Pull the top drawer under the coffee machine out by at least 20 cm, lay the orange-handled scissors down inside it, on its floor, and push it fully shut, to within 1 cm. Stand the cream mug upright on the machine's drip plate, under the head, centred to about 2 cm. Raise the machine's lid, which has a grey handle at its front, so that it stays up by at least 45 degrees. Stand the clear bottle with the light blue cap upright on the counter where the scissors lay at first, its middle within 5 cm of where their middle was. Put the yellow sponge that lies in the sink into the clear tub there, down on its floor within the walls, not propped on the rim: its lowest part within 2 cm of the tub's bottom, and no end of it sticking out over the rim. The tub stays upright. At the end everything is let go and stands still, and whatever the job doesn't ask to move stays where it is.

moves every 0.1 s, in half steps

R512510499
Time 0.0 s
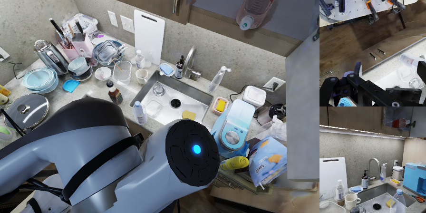C563 R489631267476597509446479581088e404572200

R523522498
R555552496
R587580491
R616608485500500500500
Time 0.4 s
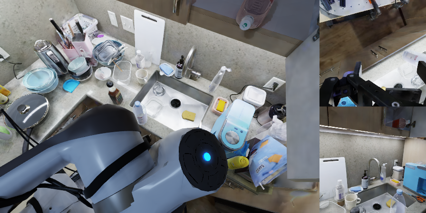C563 R496637267477597511447478582088e408570202

R632626484
R640636481499500502500
R643638480499502502500
R643640480504506502500
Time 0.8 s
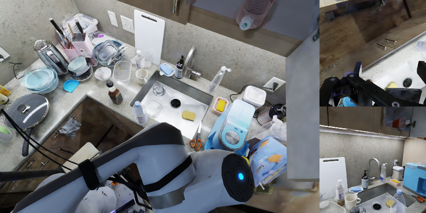C563 R515657264478597513449477583088e421564211

R642638482509510500500
R641636484516518499500
R642636482519524498500
R642638477524532496500
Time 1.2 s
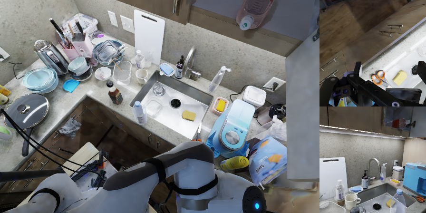C563 R533678261481595526459468585088e439563224

R644642474527536495500
R644648469529540494500
R644652463530542492500
R645656457531544491488
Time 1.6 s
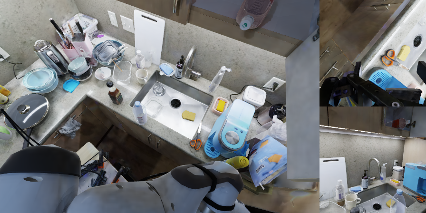C563 R550698259492588547479452585086e461568238

R645660452533546491488
R642664455536548491469
R636664461542548491478
R633664468545548490463
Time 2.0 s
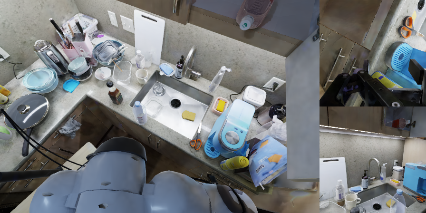C563 R568720252512577563500437578062e484584244

R632664470546550491472
R631664472547550489477
R631664477548552488485
R623654479545548489494
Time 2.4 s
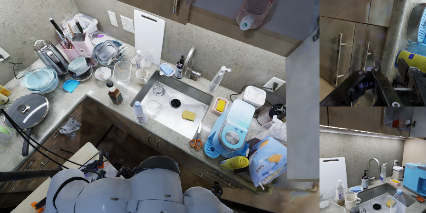C563 R583743247535560572517421558033e502606238

R618646481544546488500
R596612486534534490500
R578582491527524491500
R558542495516514490500
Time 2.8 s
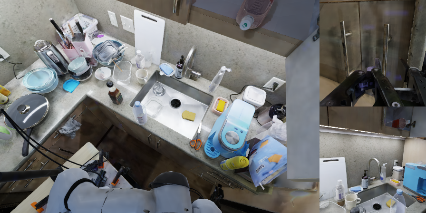C563 R593761244550548572525412541033e510626231

R545514499511506492500
R533498500505502494500
R526492501505502494500
R520494501504502495500
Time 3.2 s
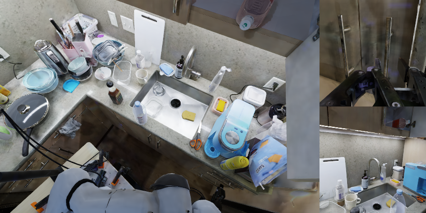C563 R597762244552546572523411540033e511630229

R515496501504502495500
R511500501
R507502499
R504502500
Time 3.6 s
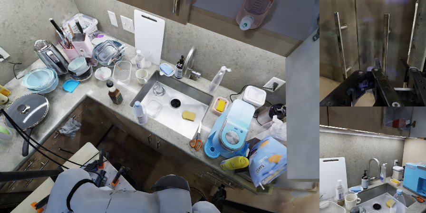C563 R598762244553544573523410538033e511630229

hold
hold
hold
hold
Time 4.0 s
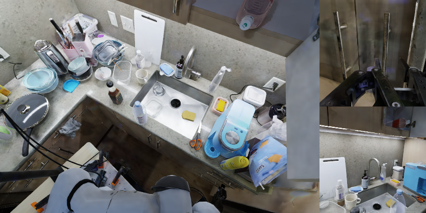C563 R599762244553543573522410537033e511631228

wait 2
R506508514
R517516528
R536534555
R550550575
R548554570
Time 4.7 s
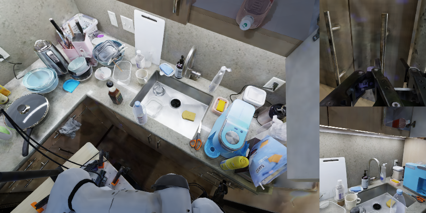C563 R603764252554541574520409536033e512635230

R542552560496500505500
R529538532497500507500
R520526510497502507500
R513516495497504507500
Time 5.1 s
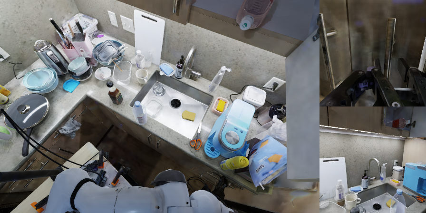C563 R606768259553541574519409537033e512641233

R511512492497504507500
R508510493497504507467
R507510495497502507467
R504510497497502505470
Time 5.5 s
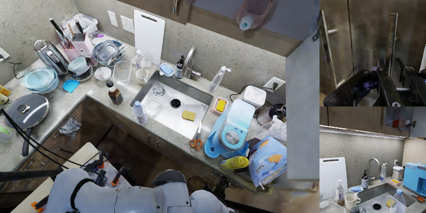C563 R608769258553542573521410537017e512641233

R500508500498500504479
R498506504499498502488
R498506504499498502488
R490506489496498505488
R481506475493498505490
R458508435484498510490
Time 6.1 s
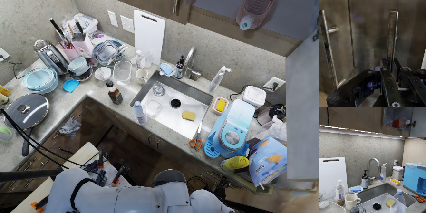C563 R608769257553543573522410537012e512641233

R436508398477498516490
R412510356468500520490
R394510325463502522490
R382510308460504523490
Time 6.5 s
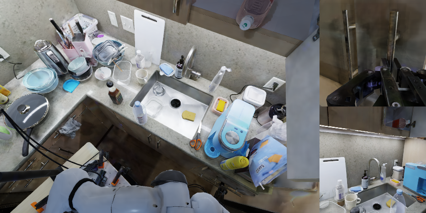C563 R601769245548553570526415546012e512635232

R378512301457506524490
R380512302456506523490
R381514305456506523490
R383514310456506521490
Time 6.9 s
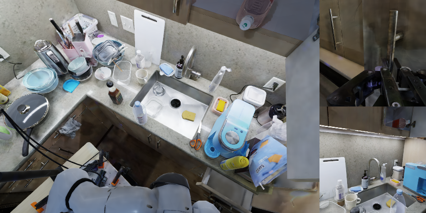C563 R587769222542568560534427559012e511627230

R384514313456504521490
R385516318456504521490
R387516324459504520490
R406516355465502518490
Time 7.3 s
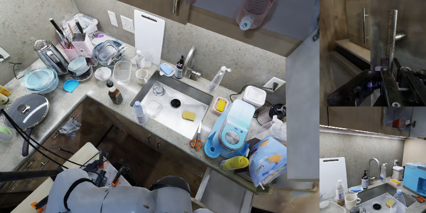C563 R575769200536580548541440569012e510623228

R421516382471502515490
R444516422478502509490
R462516450484502506490
R471516468487500505490
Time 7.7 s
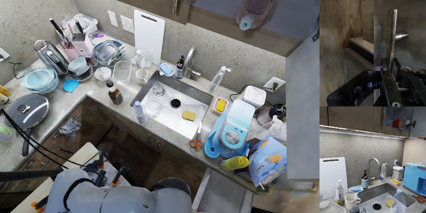C563 R570769191534584543543446572012e510622227

R473516474489500504490
R473516474489500504528
R474516472489500504528
R473516474489500504527
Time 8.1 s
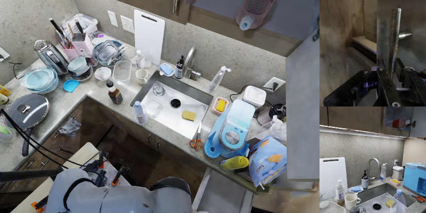C563 R569770190533585540544448573025e510622228

R476512482495498502518
R479508488497498501510
R483504494
R484502497
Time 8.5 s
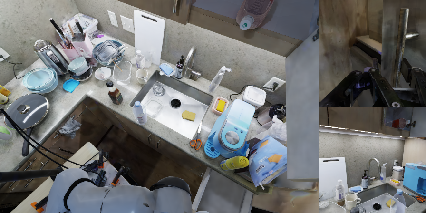C563 R568771188533586538545450574040e510623228

R484502497
R484502497
R484502497
R484502497
R484502497
R486502498
R485502499
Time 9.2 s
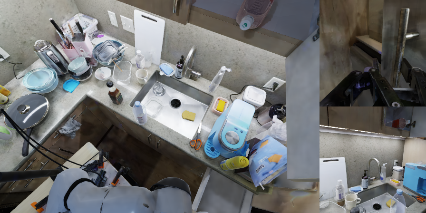C563 R568771188533586538544450575040e510623228

R487502500
R488502503
R489502504
R488502506
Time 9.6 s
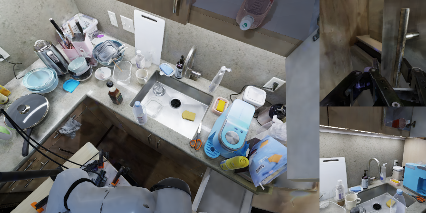C563 R568771187533586538544450575040e509622227

R488502506
R488502506
R488502506
R490502506
R490502506
R490502506
R490486506
R491472509
R488432512500496500500
R486390515500494500500
R473368518496482494500
R466360528494474488500
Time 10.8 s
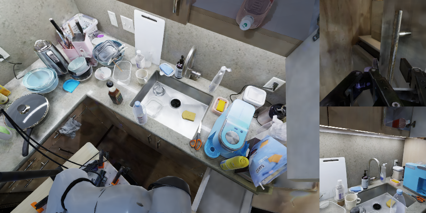C563 R565762184531588536540454579040e507615229

R461376559492464485500
R456396587491460482500
R456412634487452481500
R455420672484446479500
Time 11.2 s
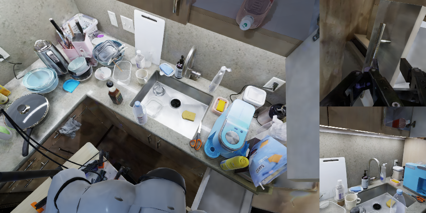C563 R559750192530589535518458589040e501602234

R460426698484444479500
R467428713484444477500
R470432714486446478500
R472434711486448478500
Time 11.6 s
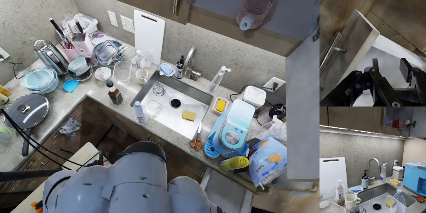C563 R555744219527590533488469594040e491591247

R473436704487450476500
R474438703489452477500
R476440702489452477500
R478444698488450479500
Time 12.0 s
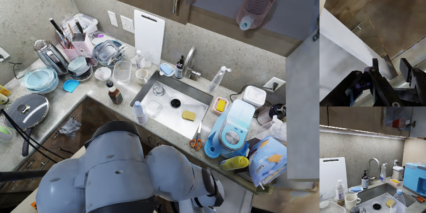C563 R552738247527591531461481590040e480584256

R482446698488450479505
R487450698486448478505
R496452698486446478505
R507454698484446477500
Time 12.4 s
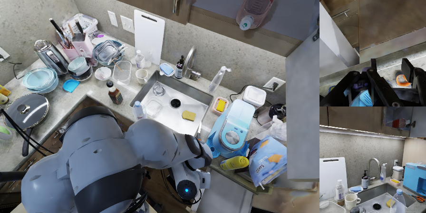C563 R550733274527592529436494577045e472581264

R525460696484442477500
R538466694483438476500
R552478678480440477500
R561490665480444477500
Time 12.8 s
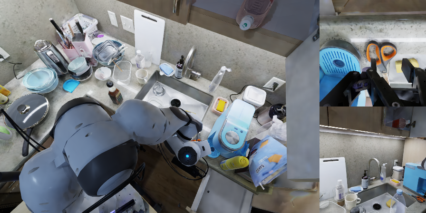C563 R554728300529591529415511552045e467583271

R551500629485458484500
R541506600490472489500
R527506564495486496500
R516502541
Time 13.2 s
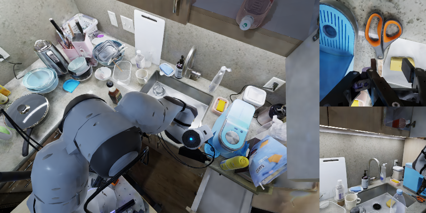C563 R559729312530592527409519536045e468588277

R510498529
R505494527
R505492527
R503490526
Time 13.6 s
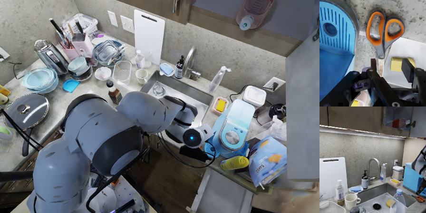C563 R560729313530591527409520536045e468589278

R502492523
R498496517
R497500510
R496502503
